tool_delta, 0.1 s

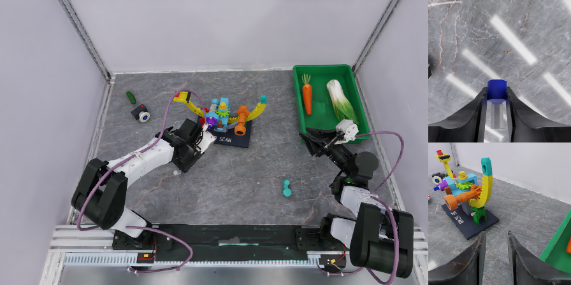R 262 746 441, -63 -15 76, 77 0 64, 24. L -142 895 397, 11 96 27, 71 11 -70, 21. Camera 948, -4 88 48, 100 4 0

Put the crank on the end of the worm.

R500500500500500500499 L545489490519525488486
